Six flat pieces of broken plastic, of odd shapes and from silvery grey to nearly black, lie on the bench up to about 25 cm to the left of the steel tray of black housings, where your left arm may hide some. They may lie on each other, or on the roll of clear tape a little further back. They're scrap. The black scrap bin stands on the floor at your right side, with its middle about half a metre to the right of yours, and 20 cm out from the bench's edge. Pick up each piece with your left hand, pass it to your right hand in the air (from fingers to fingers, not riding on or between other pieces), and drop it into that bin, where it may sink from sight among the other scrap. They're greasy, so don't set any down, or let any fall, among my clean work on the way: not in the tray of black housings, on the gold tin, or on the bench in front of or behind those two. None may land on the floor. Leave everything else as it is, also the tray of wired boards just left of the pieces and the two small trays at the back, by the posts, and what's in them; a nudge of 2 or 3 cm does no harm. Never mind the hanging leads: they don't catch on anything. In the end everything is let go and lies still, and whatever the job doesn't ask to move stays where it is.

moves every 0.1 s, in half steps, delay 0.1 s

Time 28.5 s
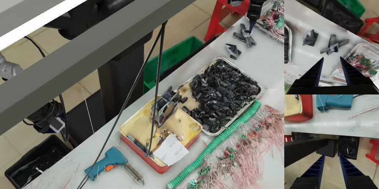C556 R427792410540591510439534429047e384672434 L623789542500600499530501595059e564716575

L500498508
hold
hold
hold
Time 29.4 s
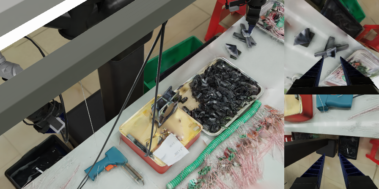C556 R427792410540591510439534429047e384672434 L623798544500600500518500598059e562720574

L499528498
L501518498
L499514498
L501508498500502500460
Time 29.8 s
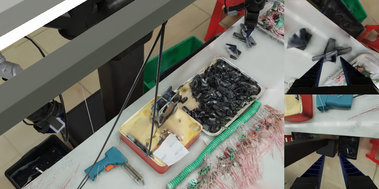C556 R427792410540591510439534429047e384672434 L623803544500600500518500598059e562722573

L501504498500500500460
L501500498500500500460
L502500499500500500465
L502500499500500500465
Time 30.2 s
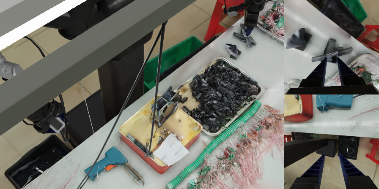C556 R427792410540591510439534429047e384672434 L623804544500600500518500598035e562722573

L500500500500500500465
L499488498
L500476500
L502458501
L501446502
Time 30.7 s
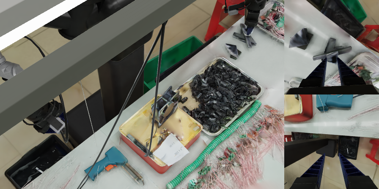C556 R427792410540591510439534429047e384672434 L623800544500600500518500598035e562721573

L502464499
L502490499
hold
hold
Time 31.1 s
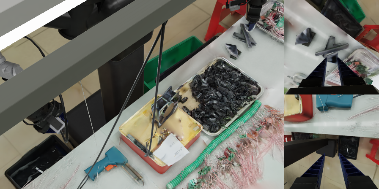C556 R427792410540591510439534429047e384672434 L623795544500600500518500598035e563719575

R515488495501498498500 L495488483497510497490
R531476493501498496500 L491476463494518493490
R549462488500498494500 L489462441491526490490
R559454487502498493500 L487454427488532489490
R562450486502496491500 L484452424488534487490
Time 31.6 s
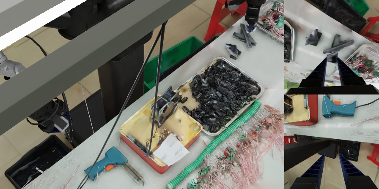C556 R434787408542590511440537429047e384670433 L621789535505600495532504595035e561718576

R561450488502496491500 L482452424488534487490
R561452488502498493500 L482452424487534485490
R564452489500498494500 L482452424487534485490
R564450491500496494500 L478452425488534487490
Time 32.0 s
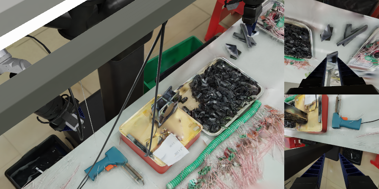C556 R449775405548587512444541428047e385668430 L617778517512598482558507581035e560718576

R562450492502496493500 L478450425488534487490
R564450491502496491500 L477448423487534485490
R564450491500496492500 L477450423487534485490
R565450493500496492500 L475450424487534485490
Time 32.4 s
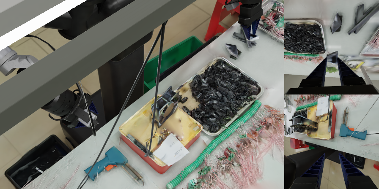C556 R462765403552584514447545428047e387668427 L612769502515594471577508564035e562718576

R565450495500496492500 L473450424487534485490
R565450495500496492500 L470448426487534485490
R564450498500496492500 L468450426488534487490
R564450498500496494500 L466450427488534487490
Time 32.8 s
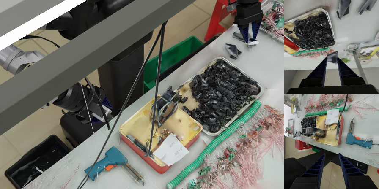C556 R474756403556582516450548428047e388668422 L606760488516590460589505545035e565717574

R565450500500496494500 L466450429488534487490
R565450500500496492500 L464452429488536487490
R563450502500496492500 L462452430487536485490
R566450503500496492500 L461452430487534485490
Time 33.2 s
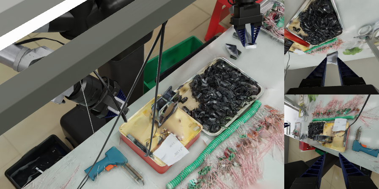C556 R487746403559579518454551427047e392668415 L599750473512585449598499521035e572716569

R566450503500498492500 L459452431488534487490
R565448502500498492500 L457450433488534487490
R563448502500496492500 L455450434488534487490
R564448504500498492500 L453452435488534487490
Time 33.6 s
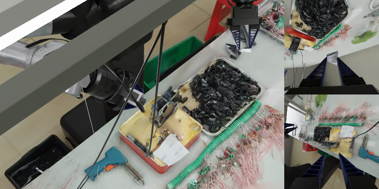C556 R500736404563575519458554427047e397667406 L590740459506579439599490497035e579714563

R564448506500498492500 L453452435488534487490
R565448508500496492500 L452452437488534487490
R565448508502498491500 L453450439488534487490
R563448508502498491500 L453450439488534487490
